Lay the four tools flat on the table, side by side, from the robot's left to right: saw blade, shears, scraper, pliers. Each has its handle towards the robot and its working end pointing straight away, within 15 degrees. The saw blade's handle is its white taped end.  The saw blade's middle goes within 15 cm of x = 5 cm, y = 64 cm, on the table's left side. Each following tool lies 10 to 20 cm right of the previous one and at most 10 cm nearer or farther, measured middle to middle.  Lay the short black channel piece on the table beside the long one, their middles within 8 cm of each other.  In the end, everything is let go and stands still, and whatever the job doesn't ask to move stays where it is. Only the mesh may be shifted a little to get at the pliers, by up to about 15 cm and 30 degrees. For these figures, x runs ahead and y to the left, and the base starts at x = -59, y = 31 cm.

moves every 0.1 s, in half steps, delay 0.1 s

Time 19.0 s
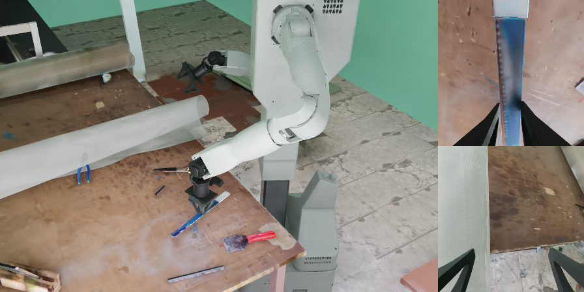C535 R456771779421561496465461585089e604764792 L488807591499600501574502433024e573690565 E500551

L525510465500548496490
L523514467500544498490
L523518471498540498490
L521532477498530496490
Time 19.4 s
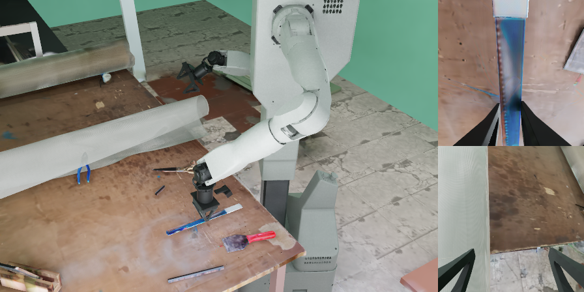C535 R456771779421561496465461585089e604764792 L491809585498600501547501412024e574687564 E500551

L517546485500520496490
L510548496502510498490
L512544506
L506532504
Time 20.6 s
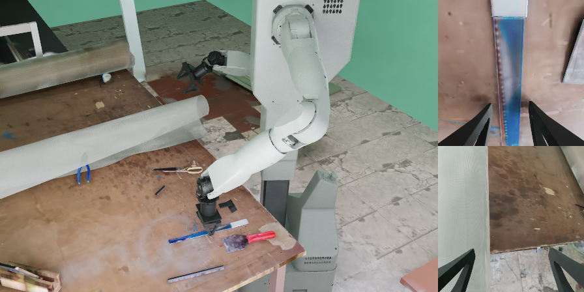C535 R456771779421561496465461585089e604764792 L494821582500600500535500406043e574695566 E500551

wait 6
L500482502
L502466500
L526436493502504496500
L549416486502506494500
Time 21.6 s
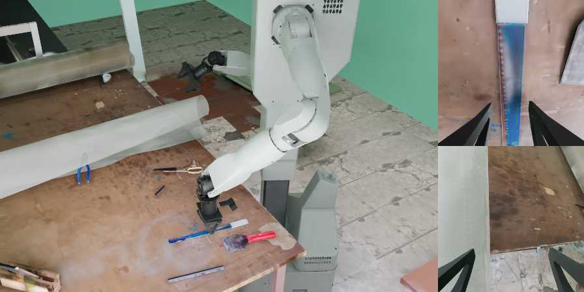C535 R456771779421561496465461585089e604764792 L495818583501600501535501406043e574691566 E500551

L587438477503508486507
L617466472503510480507e500392488
L635496475503512478508
L633510479503512478505
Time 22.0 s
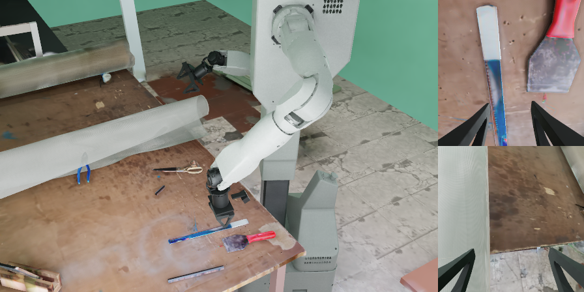C535 R456771779421561496465461585089e604764792 L511808579510599504530501405049e574672562 E500551

L621512487503510480506
L613508484503510480505
L585504487503508486505
L558502490500506490500
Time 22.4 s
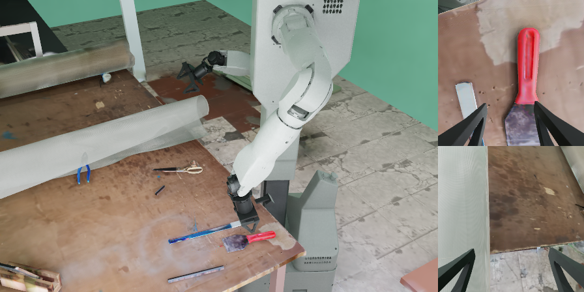C535 R456771779421561496465461585089e604764792 L534811577523597506524501403056e575664562 E500551

L526500497
L506500502
hold
hold
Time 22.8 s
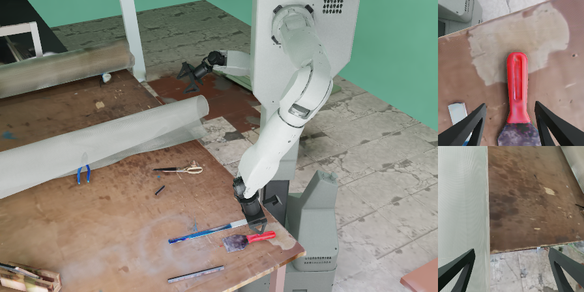C535 R456771779421561496465461585089e604764792 L540811576527596506522500402057e575663562 E500551

L494510492502498500500
L491522484502496500500
L491536486
L498546496
L502540504
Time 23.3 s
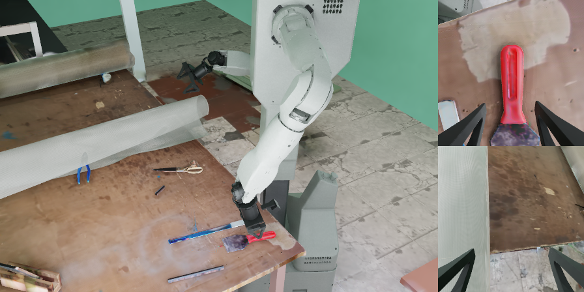C535 R456771779421561496465461585089e604764792 L538815573527596507523501403057e575667562 E500551

L500530506
L498518502
L496510496
L498506498498498500460
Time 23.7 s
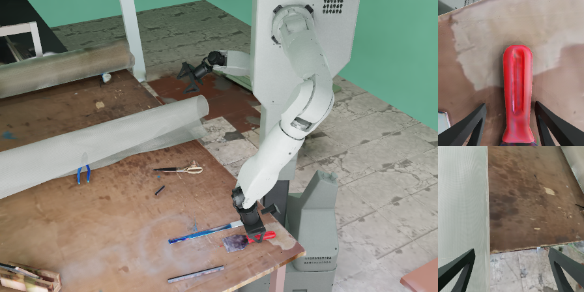C535 R456771779421561496465461585089e604764792 L539821575527596508523502403057e577674562 E500551

L498502498498498500460
L498502502500500500460
L498502500500500500466
L498500500500500500466
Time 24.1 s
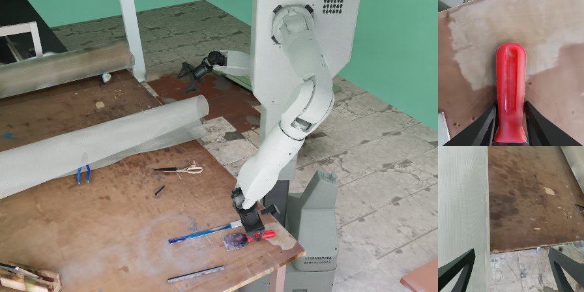C535 R456771779421561496465461585089e604764792 L539821574527596508524501403035e577674563 E500551

L500500500500500500466
L498492500
L498482500
L498462498
L500446496
L498450492
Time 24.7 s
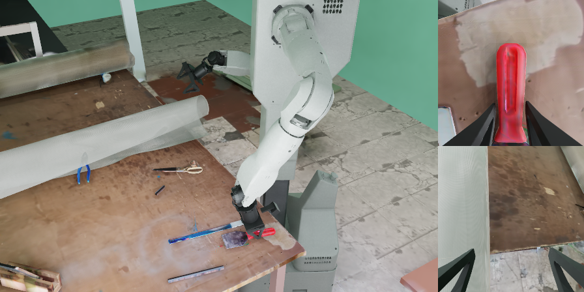C535 R456771779421561496465461585089e604764792 L538817574527596508524501403035e576670562 E500551

L498464492
L500484498
L502496504
hold
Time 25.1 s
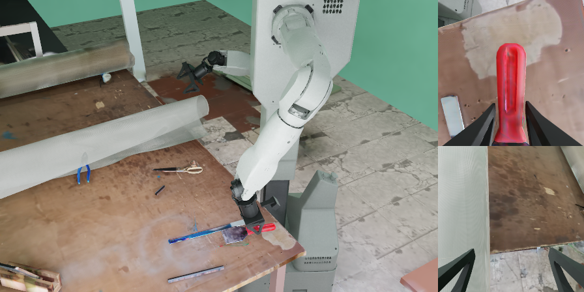C535 R456771779421561496465461585089e604764792 L538811573527596506524500403035e574663562 E500551

hold
hold
L489498516
L481496529
L464492559502498500490
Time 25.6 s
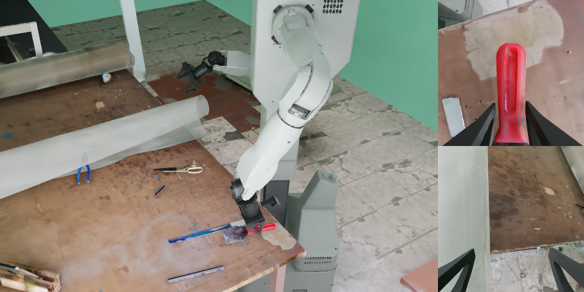C535 R456771779421561496465461585089e604764792 L538811574528596506524499403035e574663562 E500551

L443488580502496502490
L434488592
L438490594504496500490
L442492592
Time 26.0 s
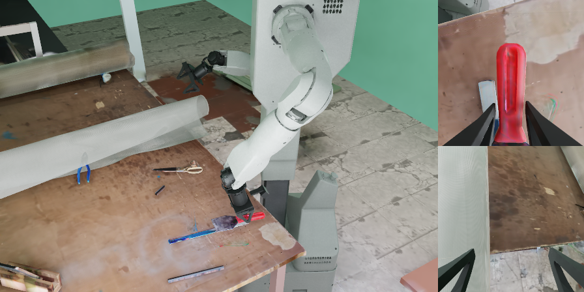C535 R456771779421561496465461585089e604764792 L528809587527596506527498404035e575670562 E500551

L442492592504496500490
L440494592
L440496592504498502490
L438498592504496502490
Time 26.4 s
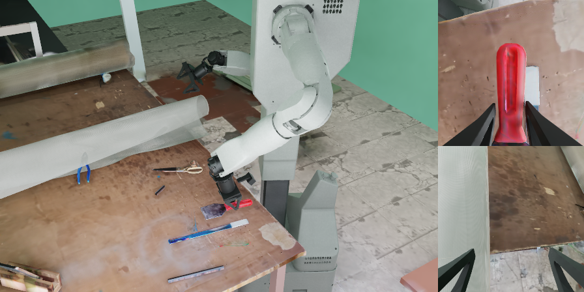C535 R456771779421561496465461585089e604764792 L517807603528596506530498405035e575683564 E500551

L438498594504496502490
L432498596504496504490
L430498597504496504490
L428502599504496504490
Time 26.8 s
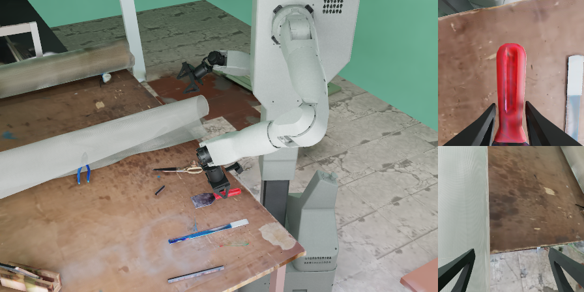C535 R456771779421561496465461585089e604764792 L507807620528596507532498405035e573701569 E500551

L426506601504494502490
L428512599504494502490
L428518597504494502490
L445532576
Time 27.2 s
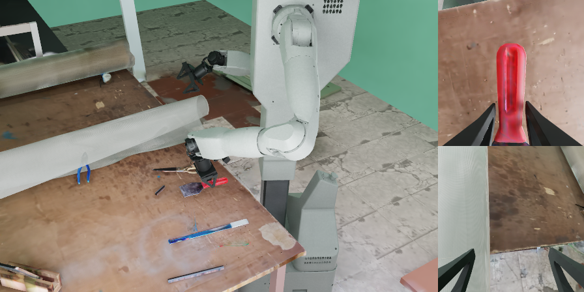C535 R456771779421561496465461585089e604764792 L494809637527596509535499406035e566719578 E500551

L460544553
L481544521
L494538504
L498526500
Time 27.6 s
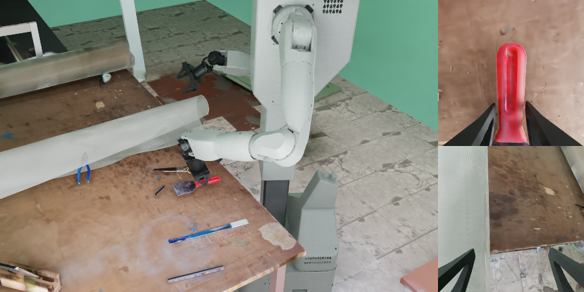C535 R456771779421561496465461585089e604764792 L488817647526596511536501407035e561731586 E500551

L498520500
L498514500e490496498
L500510502e488492496
L498502498500500500521
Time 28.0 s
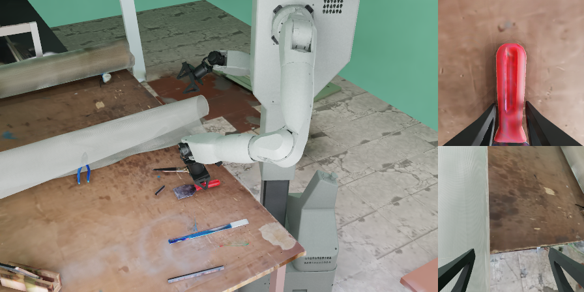C535 R456771779421561496465461585089e604764792 L488821647526596511536501407035e561732587 E500551

L492496492500498502521
L494498494498500502519
L496500496
hold
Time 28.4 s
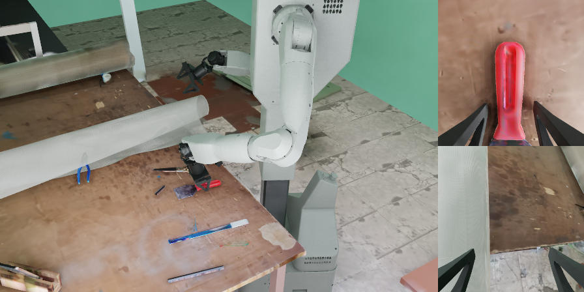C535 R456771779421561496465461585089e604764792 L488821647526596511535501406054e560731587 E500551

hold
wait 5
L500486500
L500470502
L485444515500504504500
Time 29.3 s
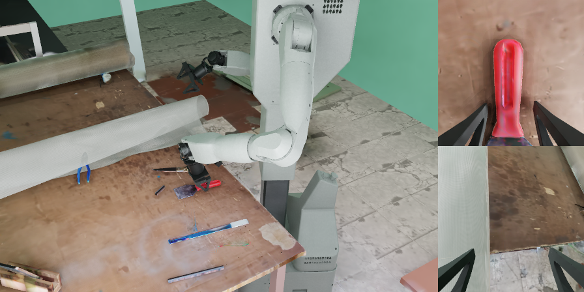C535 R456771779421561496465461585089e604764792 L488820647526596510536500407054e560731586 E500551

L467424529498508508500
L442444556497514514500
L425474577497518520500
L422500597499522522500e436542554
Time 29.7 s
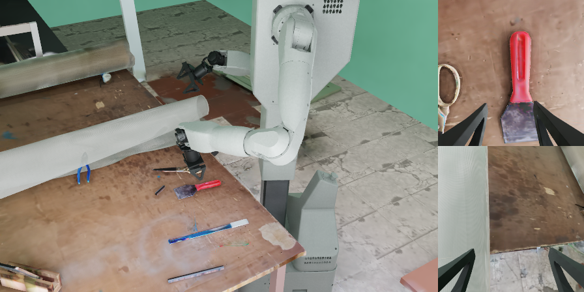C535 R456771779421561496465461585089e604764792 L480808651519598504530498405054e555730587 E500551

L430510601501524518500e432538555
L427510587499524518500
L415502577497520522500
L442502560499514514500
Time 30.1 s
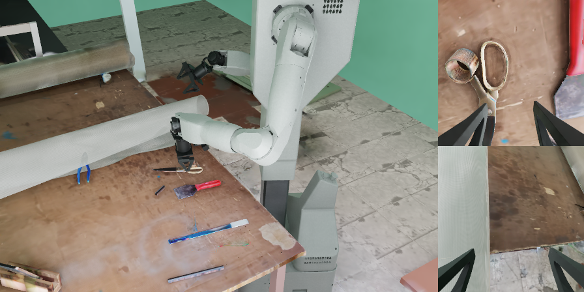C535 R456771779421561496465461585089e604764792 L466810668506600500515499401054e544738597 E500551

L470506549502512506500e463504523
L491506524502506502500e478494503
L492502496
L488494490
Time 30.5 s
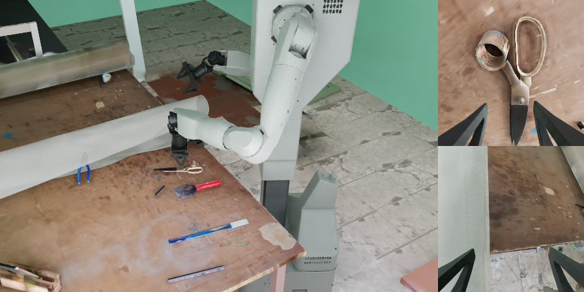C535 R456771779421561496466461585089e604764792 L461812678501600501508501400054e538740603 E500551

L496498494
hold
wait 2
L502514490
L503524482498496500500
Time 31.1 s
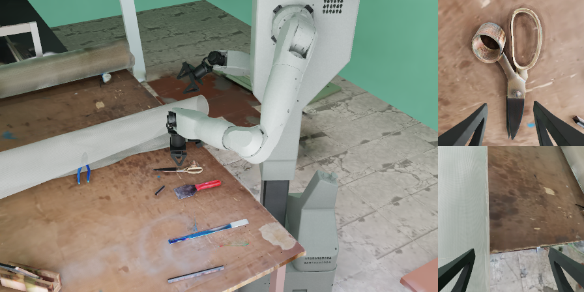C535 R456771779421561496466461585089e604764792 L460811677500600501508501400054e538740603 E500551

L503538482
L504546492
L506540500e494498500
L506530508e488494498
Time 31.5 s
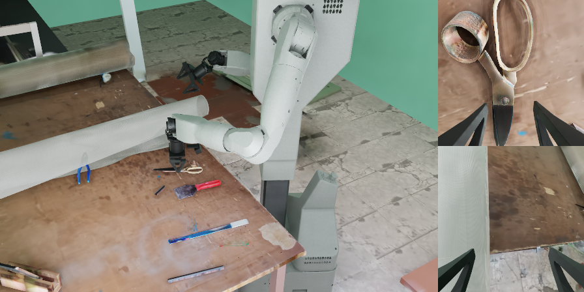C535 R456771779421561496466461585089e604764792 L459818673500600499511499401054e538740602 E500551

L500516506
L488502502
L496502502502498502460
L500502504502500500460
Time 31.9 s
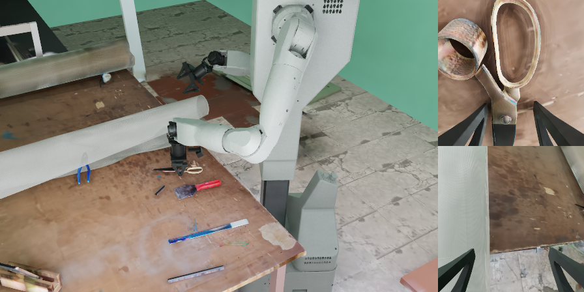C535 R456771779421561496466461585089e604764792 L460821674501600500510500401047e537740603 E500551

L500500502500500500460
L500500502500500500470
L502500502500500500470
L500500502500500500470
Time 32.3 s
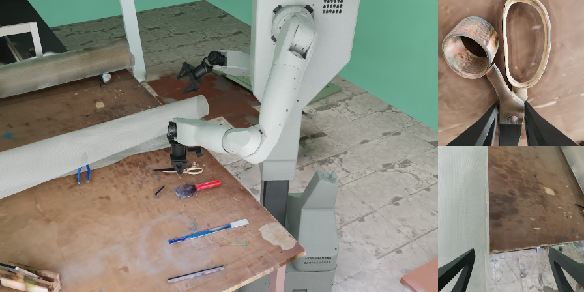C535 R456771779421561496466461585089e604764792 L460821674500600500511500401031e537740602 E500551

L500490502
L500480502
L498464500e487478481
L498446504e485470475
L486444497
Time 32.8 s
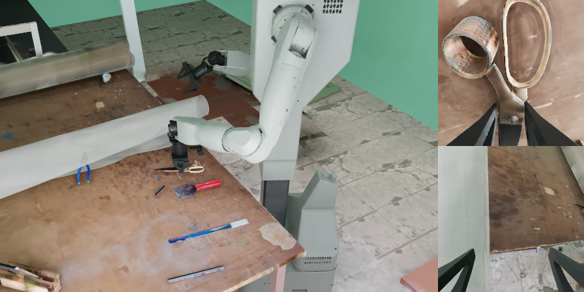C535 R456771779421561496466461585089e604764792 L462819674503600500511500401031e537738601 E500551

L482456497
L492478502
L500492506
L500496504
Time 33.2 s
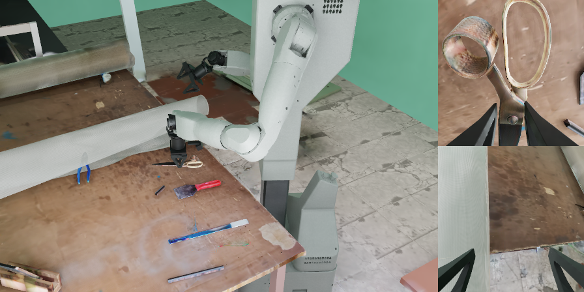C535 R456771779421561496466461585089e604764792 L460812673501600499511499401031e535735599 E500551

L498496504
L498496504
L498496504
L500498502
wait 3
L505498486
L511496474
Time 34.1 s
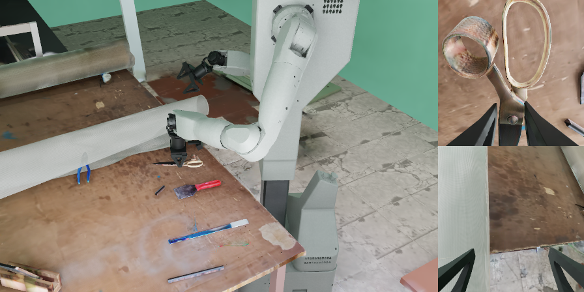C535 R456771779421561496466461585089e604764792 L460812673501600500511500401031e536735598 E500551

L528492439500496500490
L539490413500494500490
L550490392498492498490
L554494386496490498490
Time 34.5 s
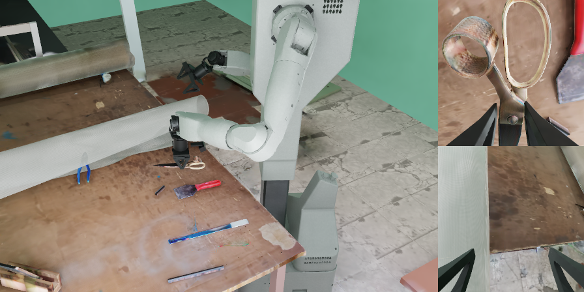C535 R456771779421561496466461585089e604764792 L464809663499600502513502401031e542729590 E500551

L554494392498490498490
L554494394498492498490
L554500392496492498490
L552500390496492500490
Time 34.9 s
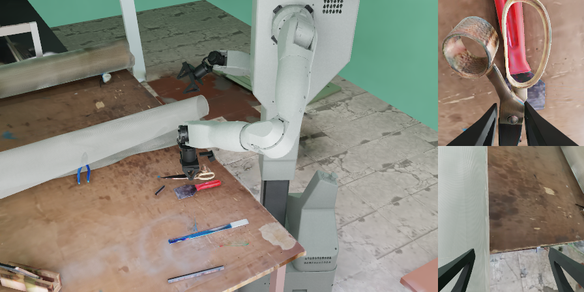C535 R456771779421561496466461585089e604764792 L475808643501600502519501402031e553716578 E500551

L552506390496492500490
L554510390498492498490
L550522396496492498490
L548530402496492498490
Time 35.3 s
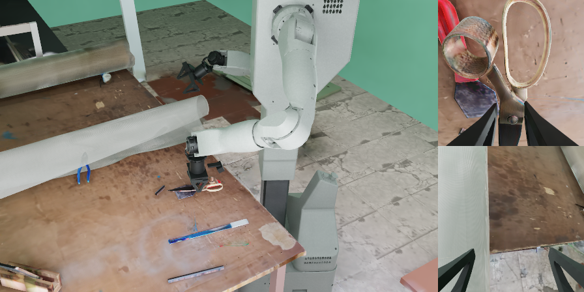C535 R456771779421561496466461585089e604764792 L483808624500600502524502403031e562703570 E500551

L536544433498494498490
L524552459
L513548486
L506538502
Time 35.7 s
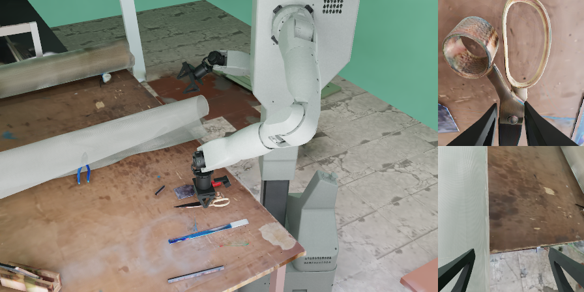C535 R456771779421561496466461585089e604764792 L489815611500600500527500404031e567698568 E500551

L502526506
L502522498
L504518498
L504514494
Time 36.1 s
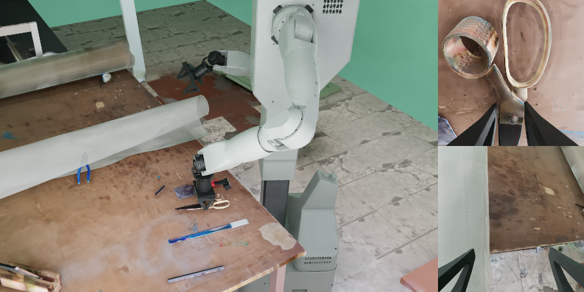C535 R456771779421561496466461585089e604764792 L489820614500600501527501404031e566702569 E500551

L504510496498500500521
L504508498498500500521
L506506498500500500519
L506506498
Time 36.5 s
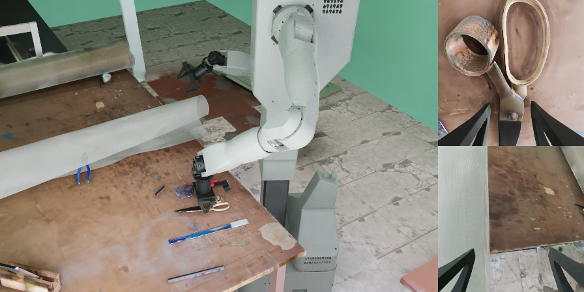C535 R456771779421561496466461585089e604764792 L489821613500600500527500404049e566702569 E500551

L506506496
L506506496
L506506498
L504504500
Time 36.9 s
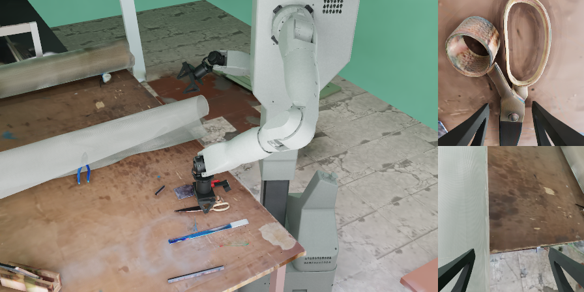C535 R456771779421561496466461585089e604764792 L489821613499600501527501404050e566702569 E500551

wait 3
L500486500
L498472500498500498500
L484450507498492496500
L467434519502486496500
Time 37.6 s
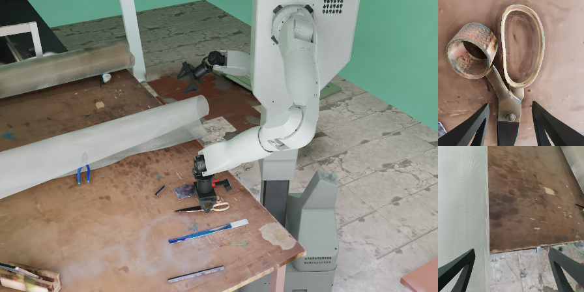C535 R456771779421561496466461585089e604764792 L490819612502600499529499404050e566702569 E500551

L441440534504480496500
L431458538504474494500
L422484555508470492495
L418498563510468490495
